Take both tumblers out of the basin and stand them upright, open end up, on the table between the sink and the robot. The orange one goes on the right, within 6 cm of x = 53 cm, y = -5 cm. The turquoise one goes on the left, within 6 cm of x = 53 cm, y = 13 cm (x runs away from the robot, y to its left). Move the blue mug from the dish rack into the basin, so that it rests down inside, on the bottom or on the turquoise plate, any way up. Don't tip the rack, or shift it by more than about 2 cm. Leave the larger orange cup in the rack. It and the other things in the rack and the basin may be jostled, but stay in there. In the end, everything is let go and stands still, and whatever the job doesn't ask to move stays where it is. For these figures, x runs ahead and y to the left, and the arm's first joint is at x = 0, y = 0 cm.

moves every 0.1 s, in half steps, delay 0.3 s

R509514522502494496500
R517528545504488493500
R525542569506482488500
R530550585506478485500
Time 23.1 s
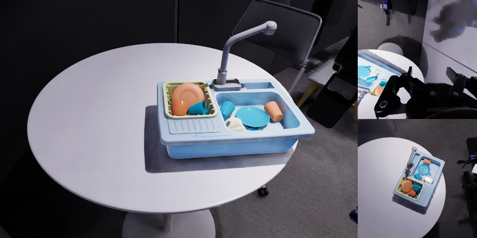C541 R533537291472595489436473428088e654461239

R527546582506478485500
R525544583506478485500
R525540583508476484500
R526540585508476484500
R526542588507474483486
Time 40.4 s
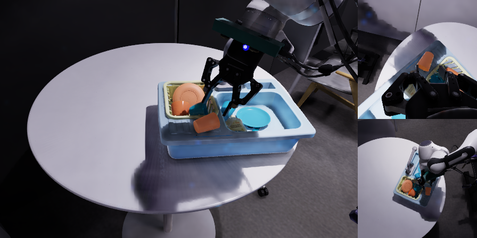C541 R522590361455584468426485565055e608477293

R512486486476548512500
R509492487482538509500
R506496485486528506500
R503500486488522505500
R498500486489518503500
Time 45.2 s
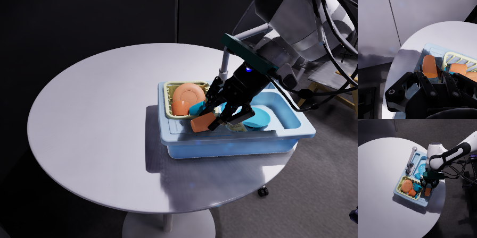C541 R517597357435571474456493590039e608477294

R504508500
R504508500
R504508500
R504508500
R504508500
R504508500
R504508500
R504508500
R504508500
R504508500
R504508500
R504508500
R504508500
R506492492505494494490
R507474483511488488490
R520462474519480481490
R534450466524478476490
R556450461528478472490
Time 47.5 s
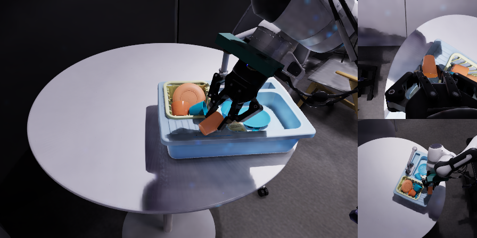C541 R526595353457588479435486575039e611471286

R602466451532476474490
R602466451532476474490
R602466451532476474490
R601468453533476475490
R601468453533476475490
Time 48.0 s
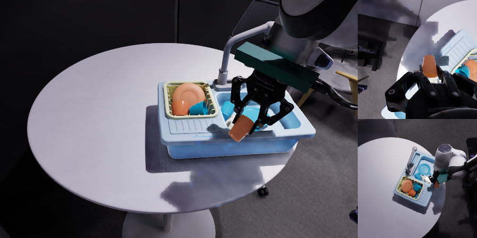C541 R543594349479597491419488558039e618465277

R601470453533476476490
R595474455534476477490
R590478457535476480490
R576492463538476484490
R561504469539474486490
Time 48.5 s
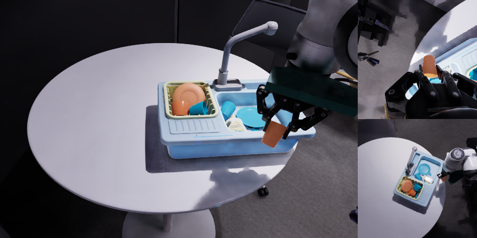C541 R559594345498600509408495539039e626461269

R544520476541474490490
R530534482541474494490
R518544487540474496490
R511552492539472498490
R504560497539472498490
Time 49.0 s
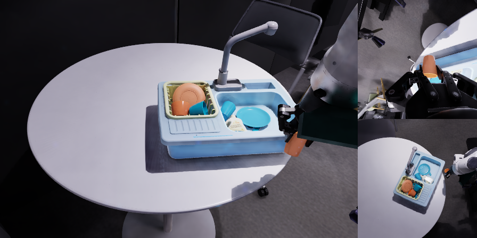C541 R568598342505594532402498521039e629460266

R497564501541472499490
R493562510541472499490
R489558521541474499490
R484536521529482501490
R481518528519490503490
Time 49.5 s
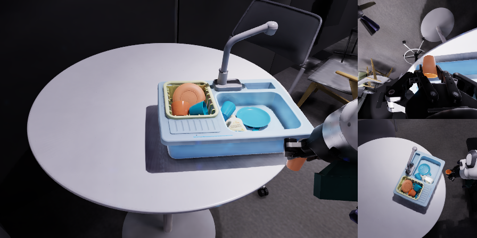C541 R572611341501582557400501500039e623463273

R484502535513494505490
R489494539512496506490
R495492536511496506490
R500490531507498504490
R503490529506500505490
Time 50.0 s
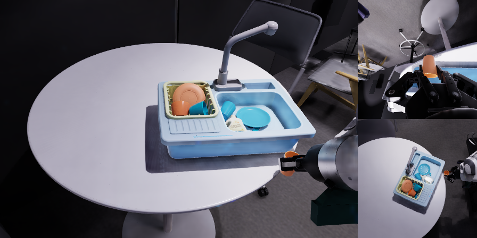C541 R570617346497577564400503493039e616467280

R501488528506500505490
R502488526504500505490
R503488524504500505490
R502486519504500505490
R500486513504500505490
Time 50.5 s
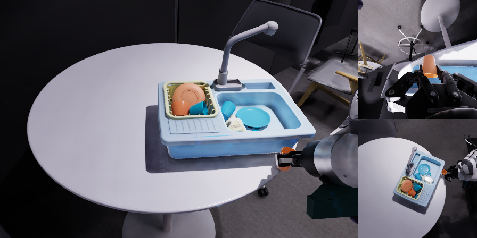C541 R571618350497576565400503492039e615468282

R498486508503500506490
R497484505503500506490
R498484504502502505490
R498484504
R498484504
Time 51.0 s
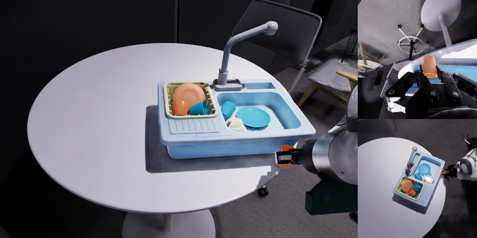C541 R571619351497575566400503492039e615468283

R498486504
R499486502
R499486502
R499486502
R500490500
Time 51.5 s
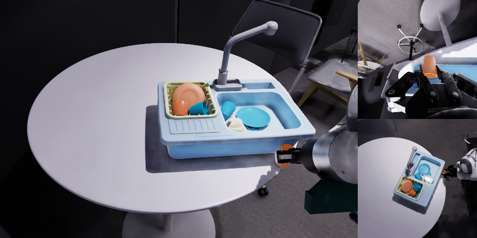C541 R571618352496575566400501493039e615468283

R501494498
R503498495
R503502495
R503504495
R503506495
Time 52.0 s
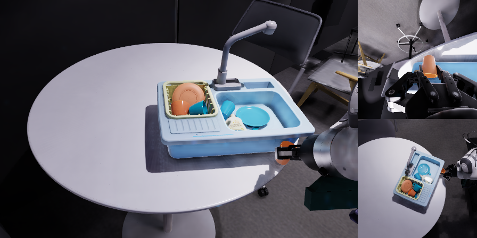C541 R571616352495575567400500493039e616467282

R503506495
R502506496
R501504498
hold
hold
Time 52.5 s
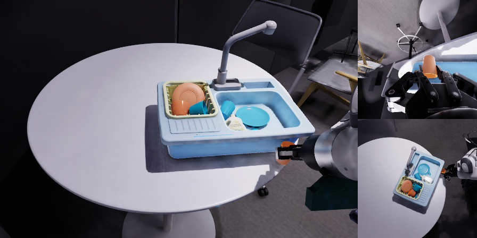C541 R571616352496575566400500493039e616467282

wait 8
R497506501
R496508503
R495512506
R494512508
R490514511
R488514514
R489512512
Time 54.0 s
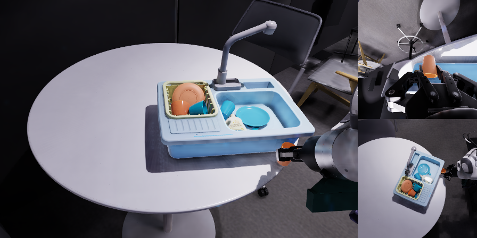C541 R571617352496575566400501493039e616468283

R490508511
R493506510502500501520
R493504510504500502520
R493502510504500502520
R494502508504500502513
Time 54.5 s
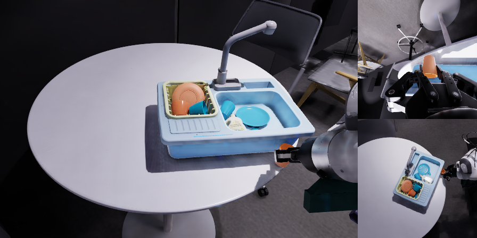C541 R571619352496575566400501492043e615469284

R497502505
R498502504
hold
hold
hold
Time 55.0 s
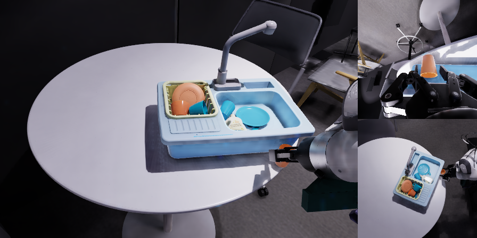C541 R570619353495575566400501492059e614469284

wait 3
R503472486
R503446472
R501414467490504502500
R504390462482510504500
R499386475469514507490
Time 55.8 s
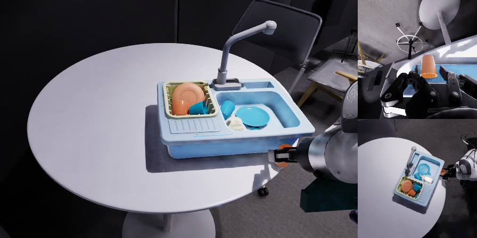C541 R569618353495574567400500492059e616468283

R503394490460518511490
R502412501460518513493
R503436504469512513500
R499448502471510512500
R499460497475508509500
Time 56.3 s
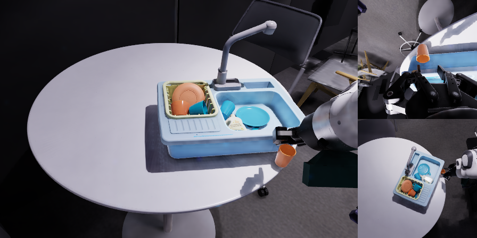C541 R567602351499584554400497504049e624463274

R493460505473510513500
R492466507477506513500
R484460519474510516500
R469462538471514521500
R455462560469518525500
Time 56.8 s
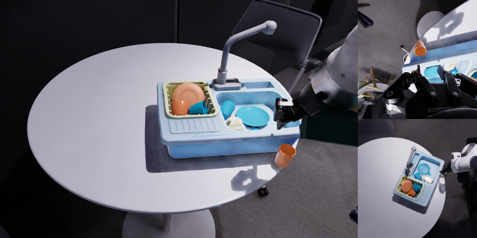C541 R566595354498593537402492515049e628461270

R462472552477514518500
R457490561480512517500
R452506567479512518500
R446510578480514521500
R442516590481514524500
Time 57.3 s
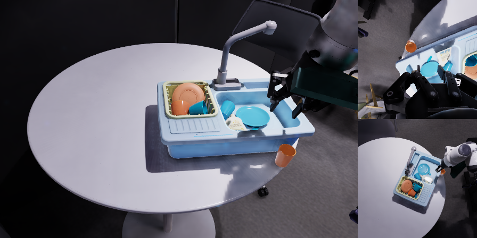C541 R560590362488597523406482528049e626462273

R442518594481514524500
R440520595481514524500
R451516574486510518500
R452522567489508517500
R454526559489508517500
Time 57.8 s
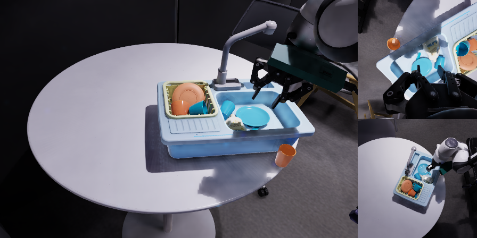C541 R552593376478596515412473540049e619467283

R454526555489508517500
R459524553490506515500
R470516541494504512500e495528545
R474516532494502511500e499524538
R481514524495502509500
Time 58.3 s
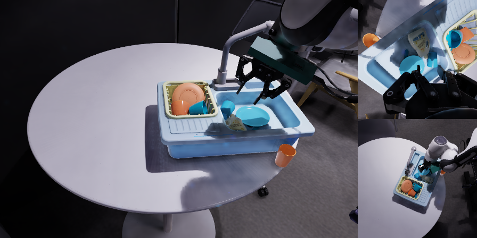C541 R546598385472595511417470547049e615473292

R484514523497502510500
R484514519498502508500
R484512519498502508500
R484512521498500508500
R484510521500500509500
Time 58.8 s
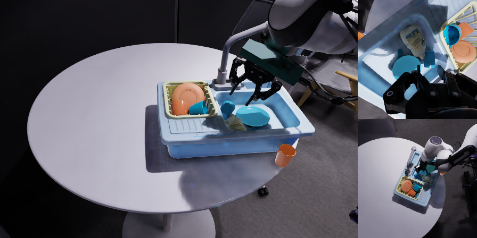C541 R543602388469595509419469549049e614477298

R487508520501500507500
R491504518501502507500
R492500516502502505500
R493496514502500505500
R493494514502500505500
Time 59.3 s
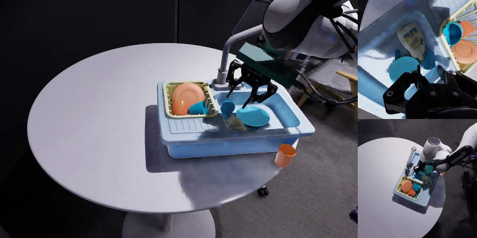C541 R542605389468594508419469550049e613479301

R493494514502500505500
R494494512502500505500
R494496511
R498498508
R500500504
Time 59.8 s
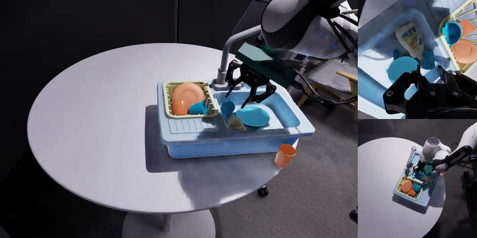C541 R541604390467594508419468550049e613479301

hold
hold
hold
hold
R496510498500496500500
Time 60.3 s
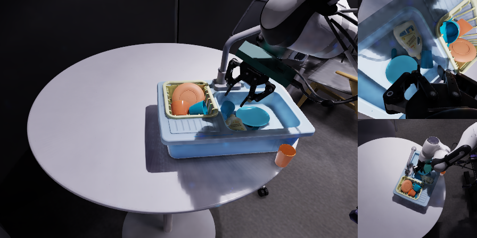C541 R541604390466594508420466549049e613480302

R491518495500492500500
R487528495500492500500
R485532499500494500500
R487526502
R489524503
R489520503
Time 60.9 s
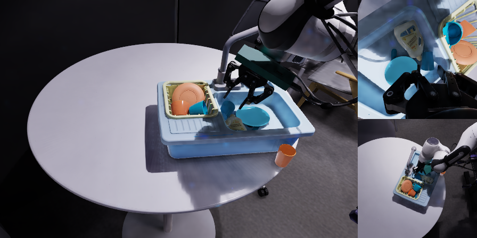C541 R540607390466594507418466546049e612481303

R489518503
R491514504
R491514504
R490514502
R490516502
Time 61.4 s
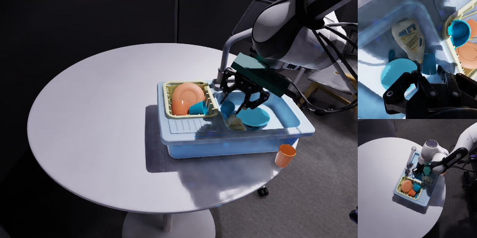C541 R538612390466594507418466546049e611484305

R490512502
R493508501
R496504500
R496502500500498500460
R496500498500498500460
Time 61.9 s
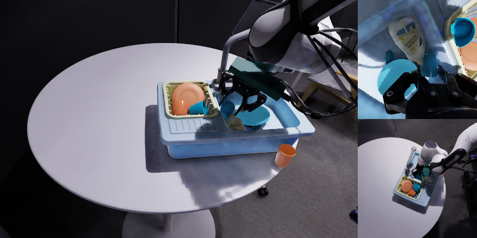C541 R537614391466594507418466546049e610485306

R496500498500500500460
R496500498500500500461
R496500498500500500461
R496500498500500500461
hold
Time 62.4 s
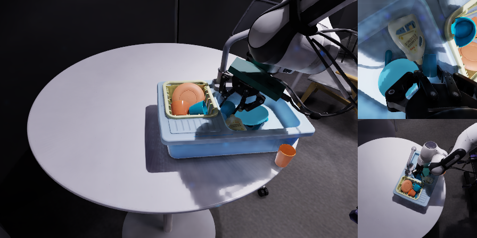C541 R537614391466594507418466546039e610485307

hold
hold
hold
hold
hold
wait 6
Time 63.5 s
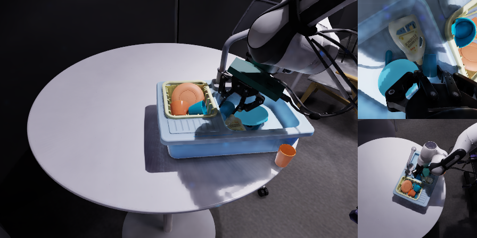C541 R537614390466594507418466545039e610484306

R510474494
R517446489
R529408479503502499490
R543374468504502497490
R555354443506504492490
R564350420509504487490
R559392425506504485490
R551430410511504479490
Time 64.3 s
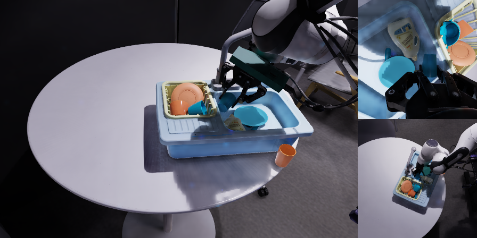C541 R537601391464593511419463545039e612480300

R544462401517508475490
R537480407520508474490
R526484401526510475490
R525484400531510475490
R526484415528510481490
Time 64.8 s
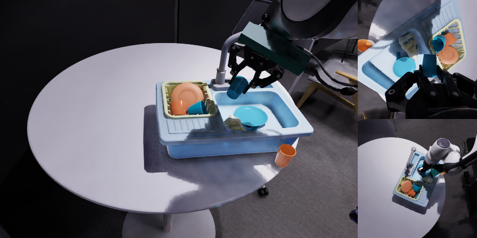C541 R539587378474594521416468543039e617469285

R524482411528510481490
R524480411531510480490
R526480423526510480490
R527480422527512478490
R526476423531512475490
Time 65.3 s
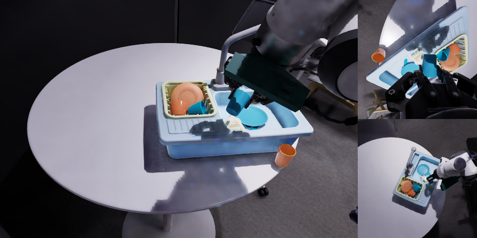C541 R536586362488591539413471541039e617465275

R527476435530512477490
R524480431535510475490
R523486433539510473490
R525500448545510469490
R522514462546508468490
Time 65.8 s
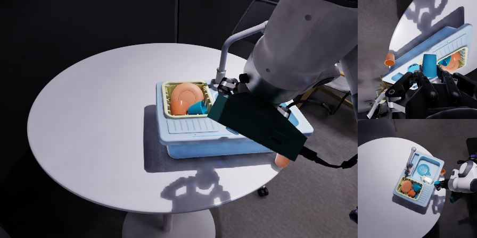C541 R534585346502585553412477541039e617463268

R519534490547504466490
R513550514548502464490
R508560529548502464490
R502564535548500464490
R498566535548500464490
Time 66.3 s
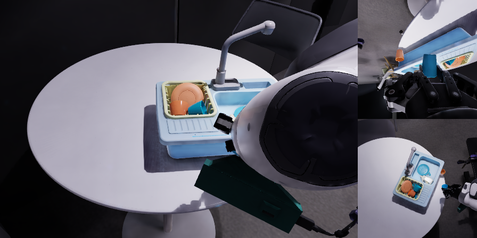C541 R536589335520567572409484539039e608467265

R493564535548498464490
R490560533544498467490
R490552533540498471490e395602486
R490540533534498477490e415590481
R490526533529496483490
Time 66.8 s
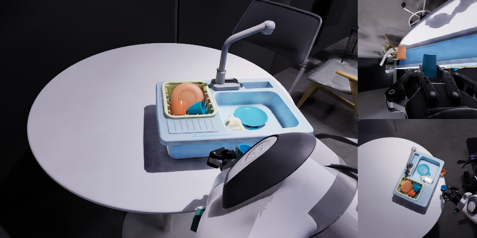C541 R538604336532541585407496537039e588480266

R491516531523498487490
R492506529518498491490
R494500529514498494490
R497496528514498494490
R499496524514496494490
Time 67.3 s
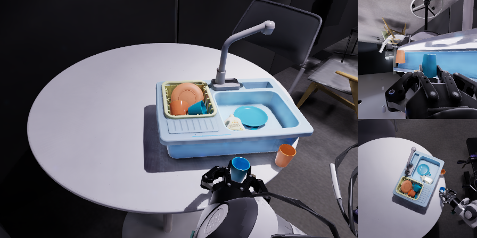C541 R537614338536526590407502537039e574494264

R497496523514496494490
R498496521513496496490e486522484
R498490521511496497490e489514486
R499486520510498498490
R500486518507498499490
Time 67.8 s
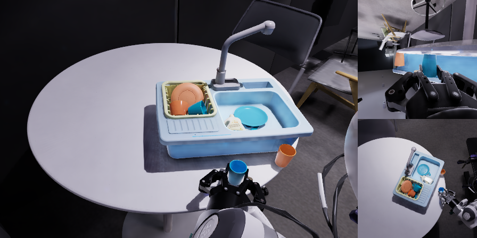C541 R537617339536522591407503536039e571498263

R502486517
R502486517
R505486516
R502488514
R500490509
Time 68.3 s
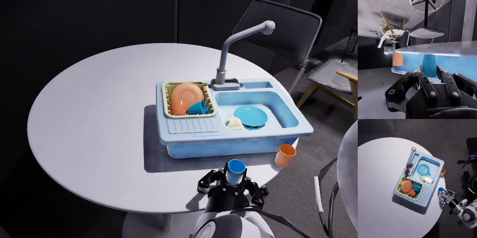C541 R536617340535520591407502536039e570500262

R498492504
R497494501
R500494500
R500496500
R503496499
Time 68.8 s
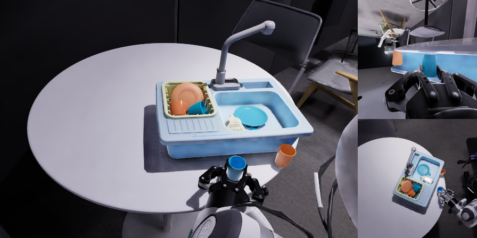C541 R536616341536519592407502536039e570500262

R503498499
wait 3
R503504499
R503508499
R503512499
R501514498
R500514500
R500512500
R498510499498500499517
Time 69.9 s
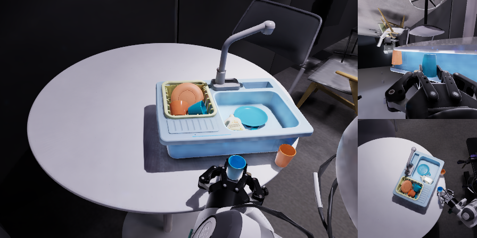C541 R537616341535518592407502536039e570500262

R498510499498500499517
R497508501498500499517e495506493
R496508500498500499510e495506493
R496506500
R497506501
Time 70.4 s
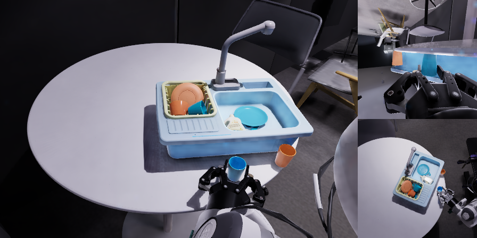C541 R537616341535517592406502535056e570501262

R498506504
R499504502
hold
hold
R502502496
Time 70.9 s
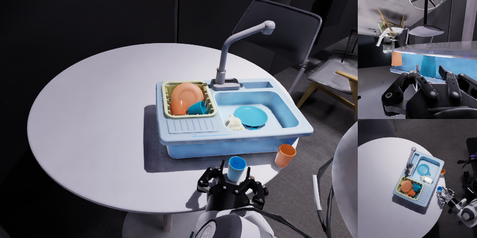C541 R536617342534518592406502535056e570501261

R504500497
R492488476
R484474453
R486460432495496502500
R494444416487492502500
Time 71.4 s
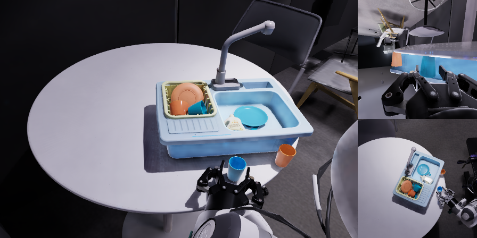C541 R536617341535518592406502535056e570500260

R526442432478486504500
R558444453466482505500e600368498
R588456487458478507500e623356519
R604460511455474508500
R613466529458472507500
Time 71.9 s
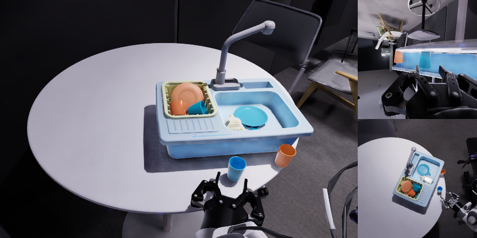C541 R534614329529530591404504529056e577491258

R617472536458474507500
R601476527465478507500
R595478525465478507500
R591480525467476508500
R582482520471478508500
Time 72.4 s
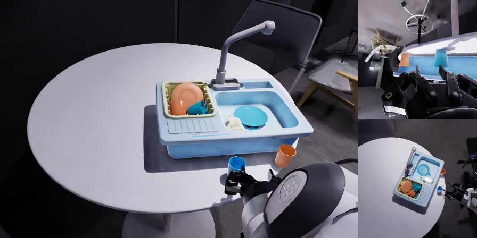C541 R551612336516553583401505516056e594474263

R578482520472480506500
R567482514477482506500
R558484510479482505500
R550484508484484505500
R538486501489488503500
